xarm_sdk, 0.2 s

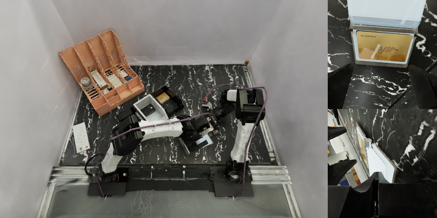R 239 -203 26, -30 80 -52, 23 -47 -85, 0. L 161 -101 46, 18 -27 -95, -89 -46 -4, 92. Camera -182 10 962, 51 1 -86, 0 -100 -2
right.set_servo_cartesian([239.5, -202.9, 26.4, -121.3, -2.3, 22.2])
right.set_gripper_position(0)
left.set_servo_cartesian([160.7, -101.1, 46.1, -177.8, -18.8, -63.2])
left.set_gripper_position(849)

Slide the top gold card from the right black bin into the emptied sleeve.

right.set_servo_cartesian([237.7, -203.9, 24.5, -121.9, -2.5, 22.4])
left.set_servo_cartesian([165.3, -115.3, 58.4, -179.4, -23.4, -67.5])
left.set_gripper_position(850)
